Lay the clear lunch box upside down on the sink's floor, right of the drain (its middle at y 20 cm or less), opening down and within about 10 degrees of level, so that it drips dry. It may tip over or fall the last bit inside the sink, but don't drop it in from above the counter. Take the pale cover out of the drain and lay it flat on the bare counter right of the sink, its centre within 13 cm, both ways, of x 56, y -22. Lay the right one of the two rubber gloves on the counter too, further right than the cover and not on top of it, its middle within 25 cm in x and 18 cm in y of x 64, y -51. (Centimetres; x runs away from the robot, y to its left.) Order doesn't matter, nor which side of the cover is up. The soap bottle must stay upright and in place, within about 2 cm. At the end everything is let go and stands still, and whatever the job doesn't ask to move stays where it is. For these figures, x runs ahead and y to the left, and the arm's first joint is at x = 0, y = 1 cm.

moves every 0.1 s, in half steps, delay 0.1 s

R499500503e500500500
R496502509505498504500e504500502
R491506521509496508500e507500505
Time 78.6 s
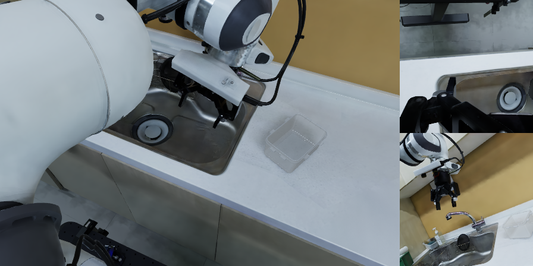C551 R496625359469595492415476548088e450552266

R485510538518492515500e511500507
R483512556527488519500e516500512
R482516570534488524500e521500516
R482516582540488526500e523500519
R485514591547488526500e526500522
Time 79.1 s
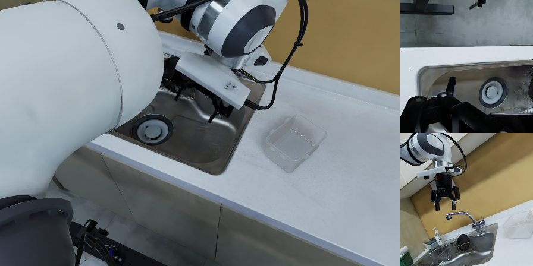C551 R493626368458591504417460538088e453552268

R490512600552488526500e527500524
R496508606558492525500e529502527
R508506611561496523500e529502530
R522506612564500519500e528502532
R538506612565506513500e528504537
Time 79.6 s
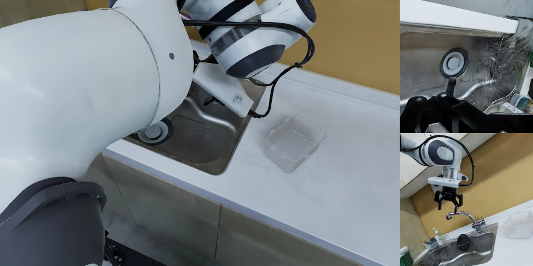C551 R492627387443576532424437516088e457552273

R558508610566512506500e526504538
R576512604564520500500e523506540
R593518594562526495500e522506543
R610526580558532488500e518506543
R627534565551538480500e516508544
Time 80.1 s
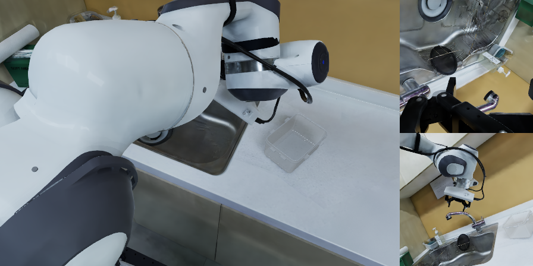C551 R505629406448554566427432499088e461553280

R641544546542544473500e511508544
R649552528535548468500e510508545
R655558506526550465500e507508544
R659564483518552462500e504510544
R657568461509552460500e500510544
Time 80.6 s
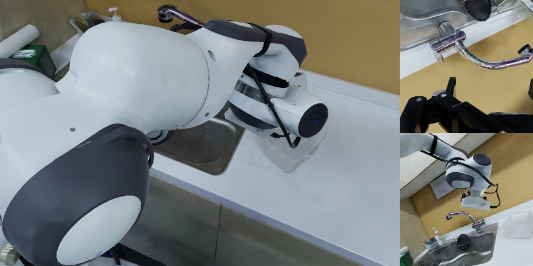C551 R533638411482542589417445509088e463554288

R649570442501552458500e494508542
R637570429494552457500e490508543
R624568418486550460500e487508542
R610566407481548463500e486508540
R599562400477544465500e485508538
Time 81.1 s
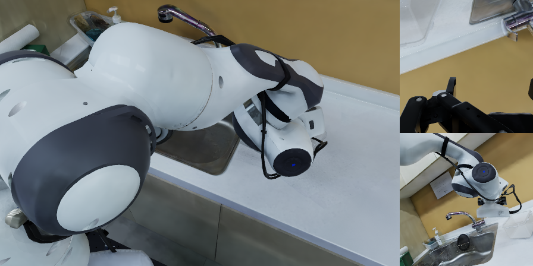C551 R559651397523543587415466540088e462556294

R586556396475540468500e483508535
R572550397472538472500e484508532
R558544400472534475500e483508531
R545538410474530478500e483508526
R534532418474526483500e483506523
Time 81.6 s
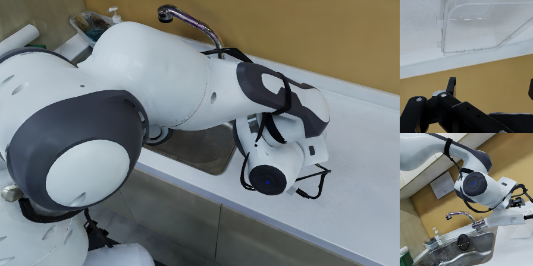C551 R573661378550549571424486563088e460557299

R526526428478522485500e484506521
R518520439480518489500e485504518
R512514452483514491500e487504514
R508508466487510494500e490502510
R504504479491506496500e492502507
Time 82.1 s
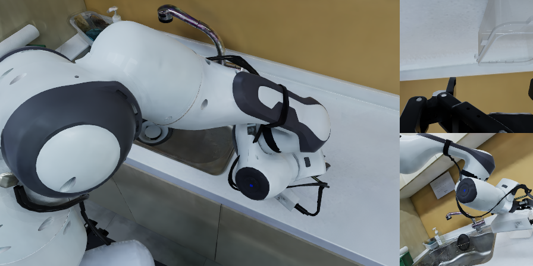C551 R576665368561552560431497572088e459558302

R502500487494502497500
R502500492495502496500
R502498492
R502500492
R501500495
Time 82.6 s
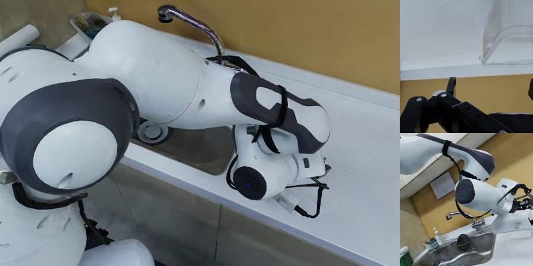C551 R576665367562552559432499573088e458558303

hold
hold
hold
hold
hold
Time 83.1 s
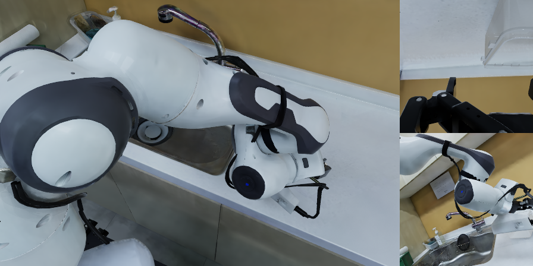C551 R576665367562553558432500573088e457559305

R503508521506502494495
R507518544513502486495
R512532546513502486469
R516550537506498490473
R522560522501498495460e480562606
R526560513502500499469e487562597
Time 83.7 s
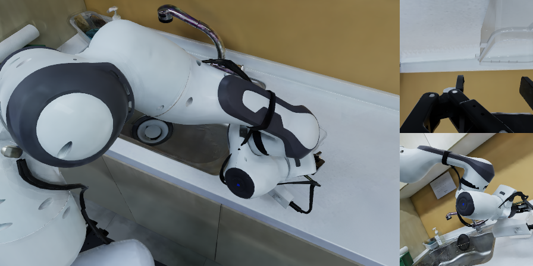C551 R577668372566546559433501574062e454563313

R521554509503500501479
R515552510504500502488
R511548512
R510544510
R510532510505500504500e500534539
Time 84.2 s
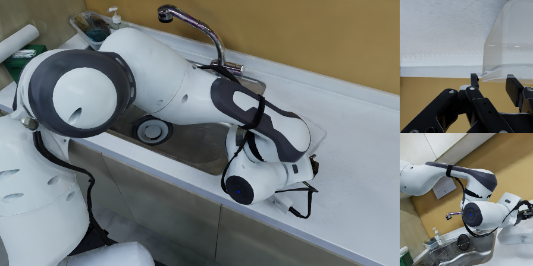C551 R578677372567546559433503574040e452570323

R510520510506500503500e501526530
R509512511506500503460
R507508512506498503460
R504508511506498503462
R504508511505498504472
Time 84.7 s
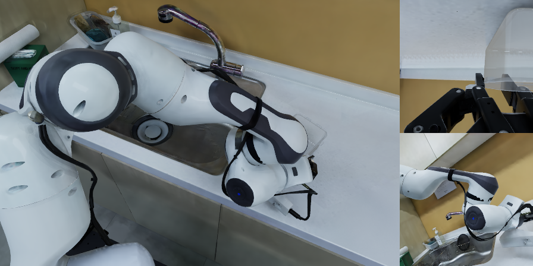C551 R579678372567546559433502574019e452572326

R505508509505498504481
R503508505502500503491
R501508502501498502495
R498508501498498501495
R496508500498498501495
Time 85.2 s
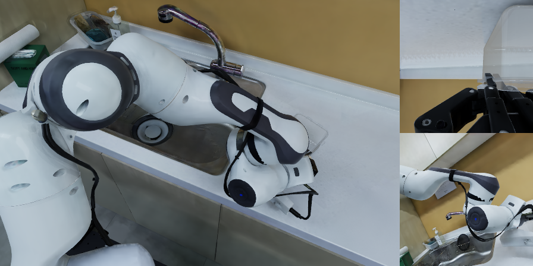C551 R580678373567544560433500574006e452573327

R496508500
R496508500
R496508500
R496508500
R496488500
R495468499
R495432499490496510495
R494396497484496516495e508426401
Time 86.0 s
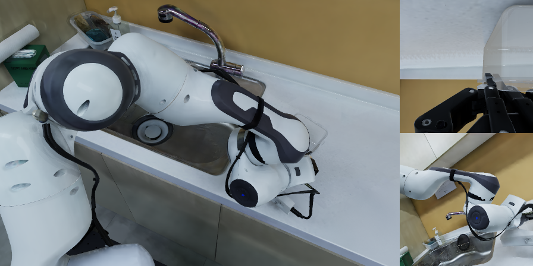C551 R580678374565547560432501573006e453571324

R494360497479494524495e530402354
R490352499481494527495
R493372495489496520495
R492408493500500512495
R489444493506500506495
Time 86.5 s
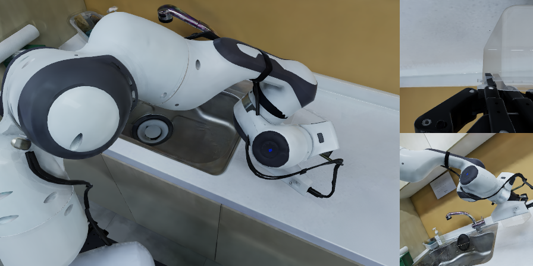C551 R581659374556563554429503570006e456562312

R486474492505502504495
R486490492
R486496492
R486496492
R489496493
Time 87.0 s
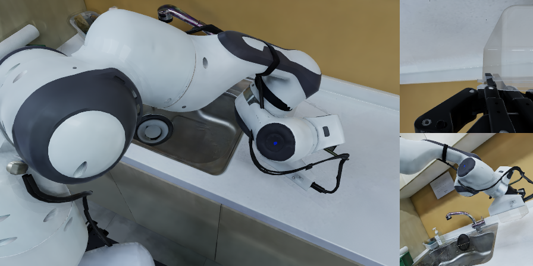C551 R581656374556563554429501571006e458559305

R490494494
R494496497
R495498499
hold
hold
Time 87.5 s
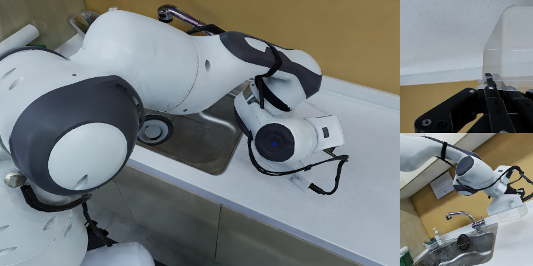C551 R579655373555563555430499571006e459558302

hold
hold
R503500498
R505500497
R505500497
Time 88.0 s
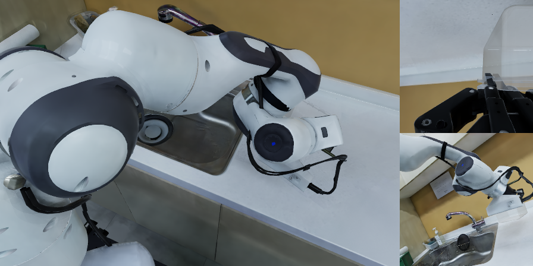C551 R579655373555563555429499571006e459558302

R503500498
R504500500
hold
hold
R500500504500498500495e499502505
R497498515500496500495e500502504
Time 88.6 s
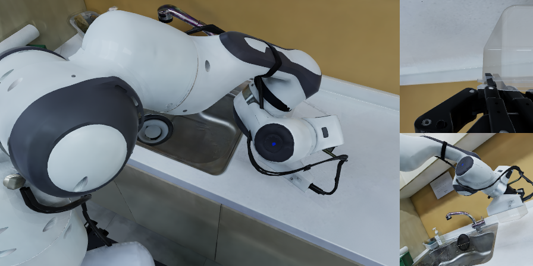C551 R579655373555563555429500571006e459558302

R491496533501490502495e500502504
R481494552502484503495e500502504
R472492576503478505495e501502506
R460490595504474507495e504504507
R450488609503468510495e504504507
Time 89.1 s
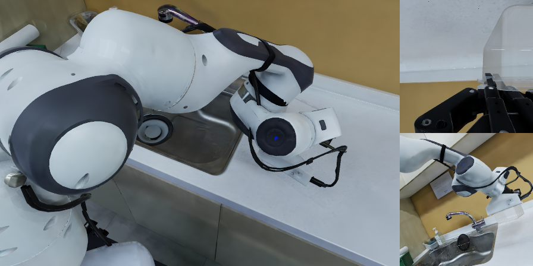C551 R575655381549564559422502562006e458558302

R438488618502464512495e506504506
R427488622502462515495e507504505
R412492624498460517495e507502505
R397494621495458519495e508502502
R383498618491456521495e508502502
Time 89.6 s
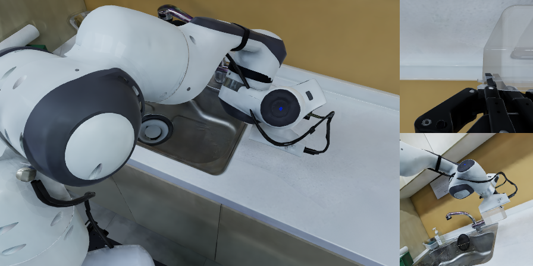C551 R560655403528569566408500540006e458559304

R373500607487456521495e507502500
R365502594482456522495e508500498
R359504580478458522495e508500498
R357506564472460520495e507498496
R360506545468462516495e506498494
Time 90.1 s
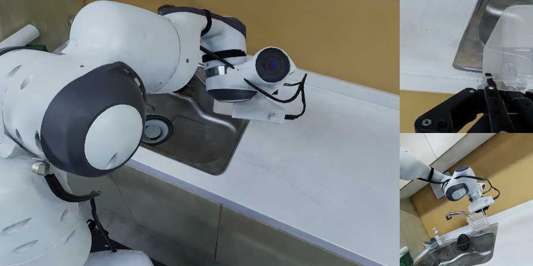C551 R534658421503580559401495511006e458559306

R367506530466466513495e505498493
R377506515463470507495e505498493
R390506501461476504495e505498493
R403504488461480500495e505498493
R420502481460484495495e505498493
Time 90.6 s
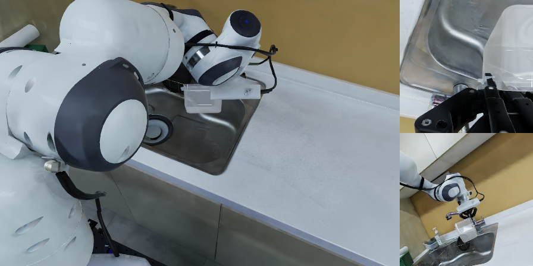C551 R511661425492592537401496490006e458559306

R437498474463488491495e503498494
R451494470465492488495e503498494
R464490470466496485495e503498494
R474486471469498483495e503498494
R484482472474500483495e503498494
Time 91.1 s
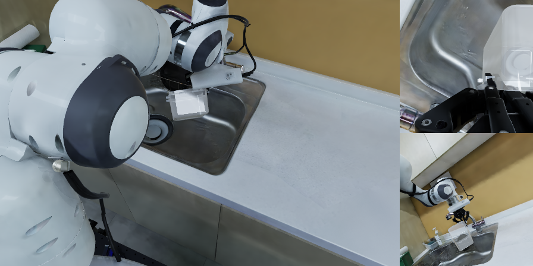C551 R501662422501599517402504480006e457559306

R492480474479502484495e502498492
R496480477483504487495e500498493
R499482478485506490495e501498495
R500484479489506493495e503498494
R502486483492508498495e503498494
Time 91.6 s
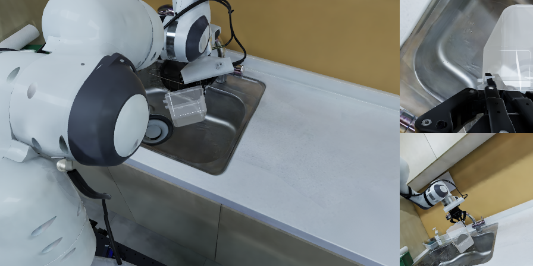C551 R500661420511599509404513477006e457559306

R503488485493508500495
R503488485494508501495
R501488486494506501495
R499490487494506501495
R499490489497506502495
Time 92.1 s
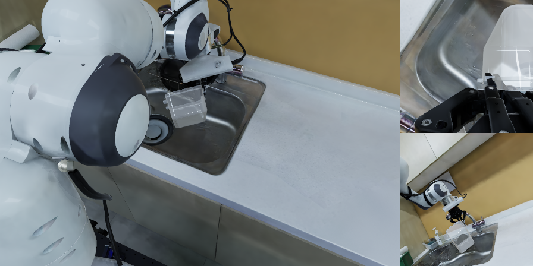C551 R500660419512599506403513478006e457559305

R499494494
R498496497
hold
hold
hold
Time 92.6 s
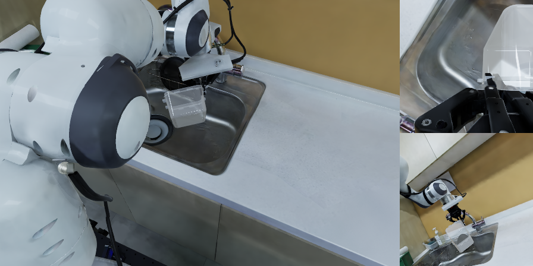C551 R500659418511599505403512480006e457559306

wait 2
R497510511491490492495
R491518521481478483495
R488526535473470476495
R484532548469466474495
R484538557468466472495
R488540560466464473495
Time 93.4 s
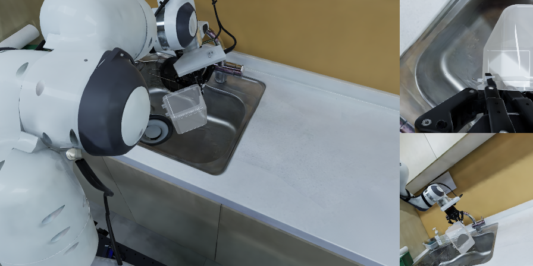C551 R497661420525597493409520463006e456563312

R491540561466464473495
R493538560466462473495
R493536560466462473495
R490534559464460472495
R489534557464460472495
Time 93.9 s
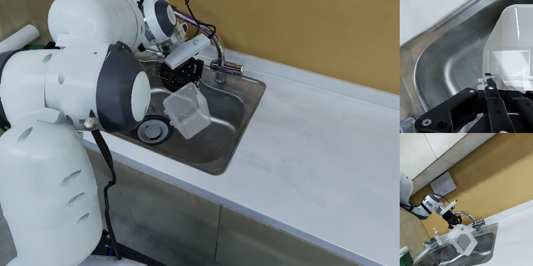C551 R495666427544588481424526441006e453572325

R489536557464460472495
R490538554464462472495
R491538553462462473495
R494540550462462473495
R496540549462460473495
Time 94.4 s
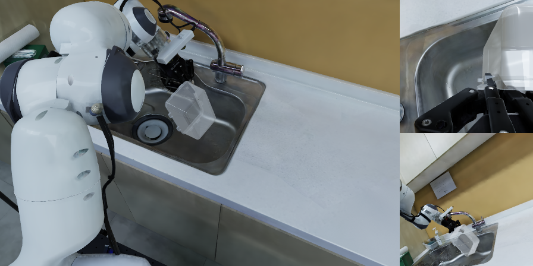C551 R493672434563574476443523421006e447583336

R498558549465462474495
R501576550465462474495
R501570543472470479495
R507578537473474481495
R511582531473474481495
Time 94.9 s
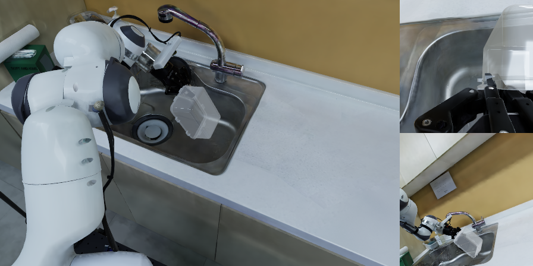C551 R493683439577559478462515409006e443595344

R512584530473472481495
R513592527472472479495
R512598530472470479495
R513600532473470481495
R512604530480476486495
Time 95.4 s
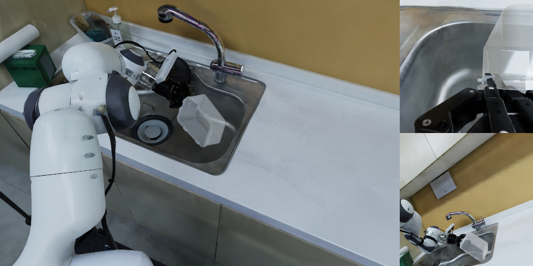C551 R496699440586546480475504403006e440608349

R510600529489482493495
R510590529494486497495
R509576527495488499495
R504552528497490499495
R502546524497492499495
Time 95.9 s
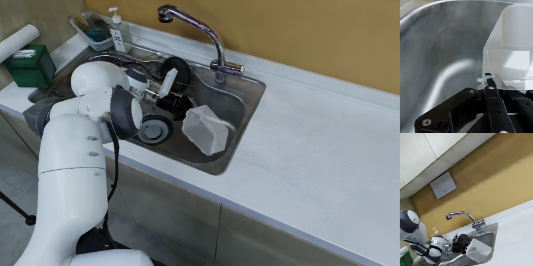C551 R498713441589542482479501402006e439619352

R500542523498492501495
R500542521498492501495
R501542518498492501495
R501542518498492501495
R501542518499492503495
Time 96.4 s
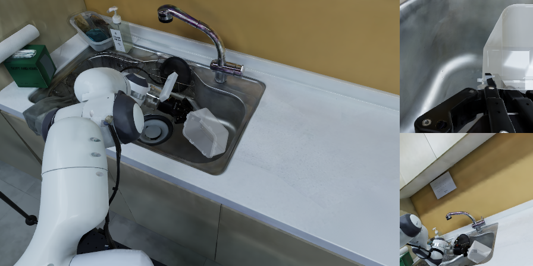C551 R498717441589542482480500402006e439624353

R501540518499494503495
R501540518499494503495
R500534516499494503495
R499530514499494503495
R497524515499494503495
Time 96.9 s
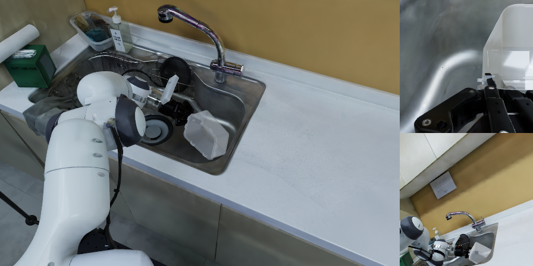C551 R499720442589541482480500402006e440626353

R497522515499494503495
R497520515499494503495
R496520514499494503495
R497520511498494501495
R496518509
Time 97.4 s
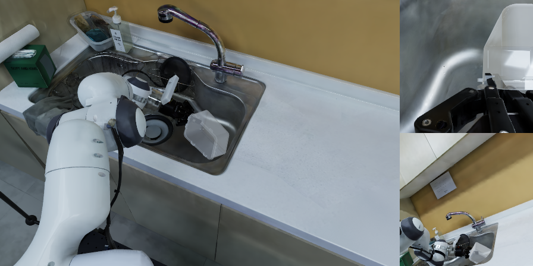C551 R499721443589542483481501402006e440628353

R496516505
R497514502
R496514500
R497512499
R497512499
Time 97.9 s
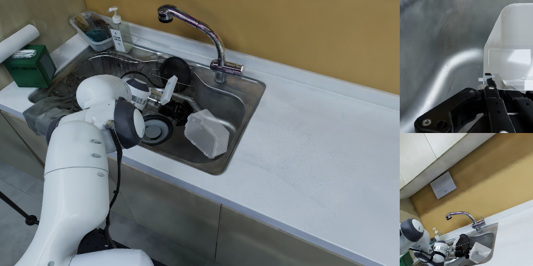C551 R499722444590540485483500401006e439629353

R497512499
R497512499500500504525
R496512498500500504525
R498510497500502504524
R503498494500502500514
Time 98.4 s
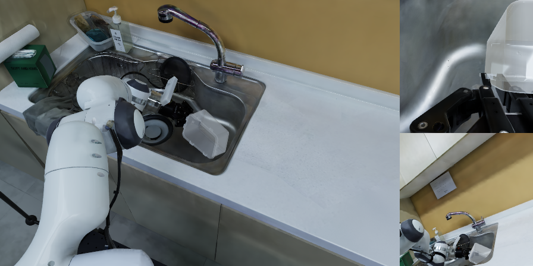C551 R498724444589542485484500401024e439630353

R505488497500502500506
R503486498
R502488499
R501488497
R498490497
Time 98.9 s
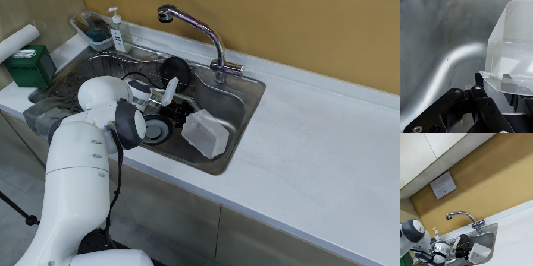C551 R499724444589543485483500401030e439630353

R497492495
R499494494
R498496492
R470488496
R443478501
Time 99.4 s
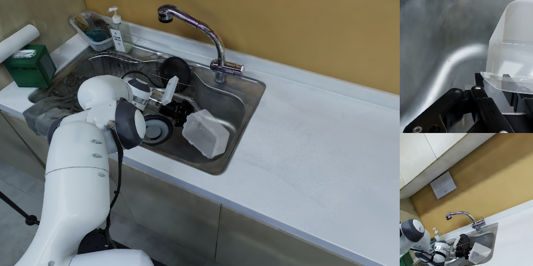C551 R498723444589543485483500401030e438629353

R431474505
R416468511
R411466514
R422472512
R427482514504506511508
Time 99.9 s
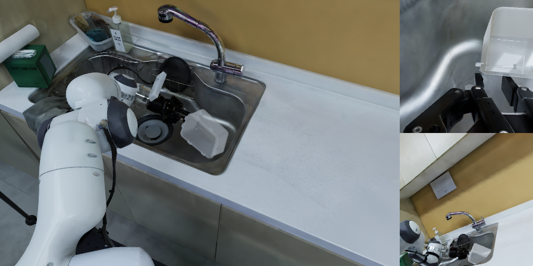C551 R484717446589542485484500401030e434628352

R432492514508510523508
R437498515514514533516
R440498516517518541510
R440500516519520545517
R440504520521520548509
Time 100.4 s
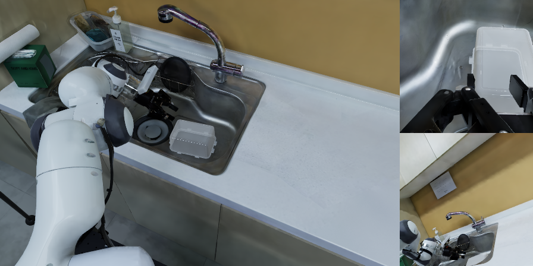C551 R471715447579559482476502403050e434625352

R440508520523518549518
R438512521525520548510
R440516516525520548518
R441518510522520547510
R446522506522520547518
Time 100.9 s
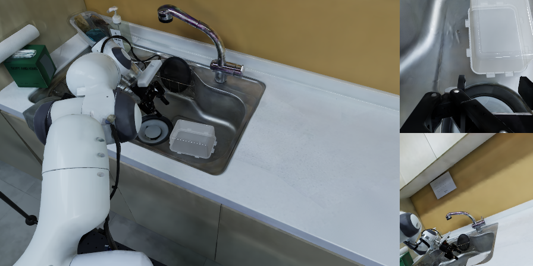C551 R460715452555582484465505406077e440617352

R449524504521522545510
R448536502521522545511
R445546501521522545500
R452560500520522544500
R460566498517520538500
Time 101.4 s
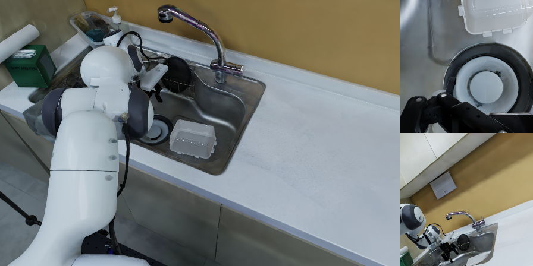C551 R450721455527596490454504411088e447611351

R470562496514518533500
R482544497510514522500
R485538497510512517500
R487536501509512516500
R486536499509512516500
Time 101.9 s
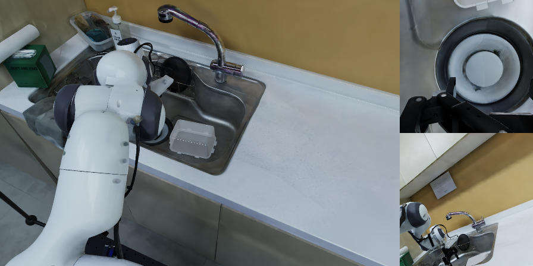C551 R446728455511599495448502414088e453611351

R490536499506510515500
R493534500507510512500
R494534501507510512500
R493536504507508512500
R493536504506508510500
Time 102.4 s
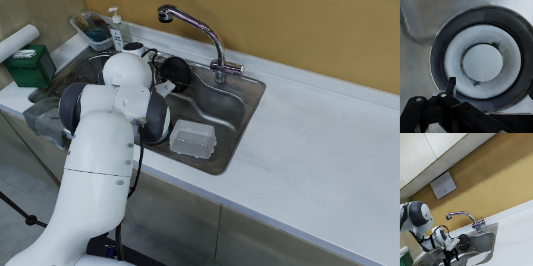C551 R444731455504600498445500416088e455611350

R495532503505506509500
R498528504504506507500
R498524504503504505500
R499522503502504503500
R499522503
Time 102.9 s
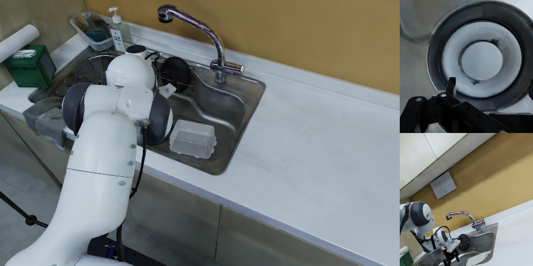C551 R444733455501600499444500417088e456611350

R499522503
R500520504
R502514503
R502506503
R502500503
R500496504
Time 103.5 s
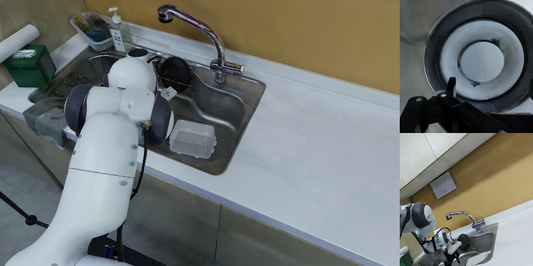C551 R444736455500600499443499418088e457613351

R500496504
R500496504
R502496503
R501498502
hold
hold
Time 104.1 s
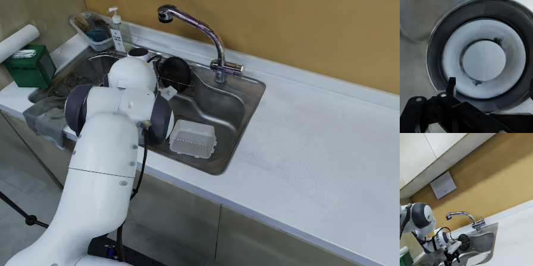C551 R444735455500600500443500418088e457614351

hold
R501530497
R501560497
R502566499
R502574503
R503570510
R502560512
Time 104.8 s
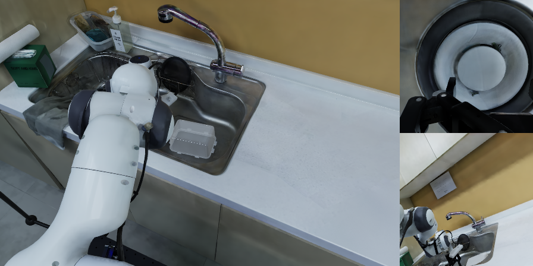C551 R444745453499600498443498418088e456619352

R503552514
R503542514
R503536514
R505526513
R505524513
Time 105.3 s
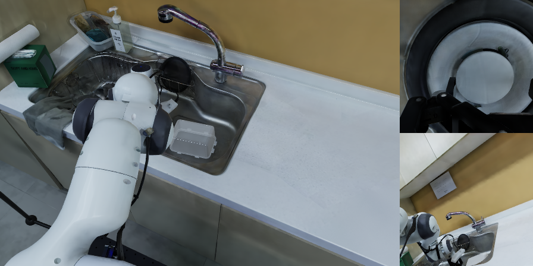C551 R443753453499600498442498418088e456625353

R507522512
R506524510
R506524510
R504522511
R504516511
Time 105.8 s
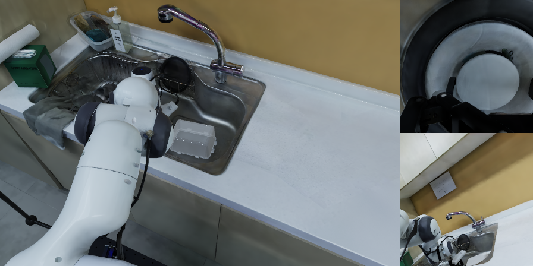C551 R444756454499600498442498419088e455628353

R505512509
R504510507
R504508507
R506508506
R505506504
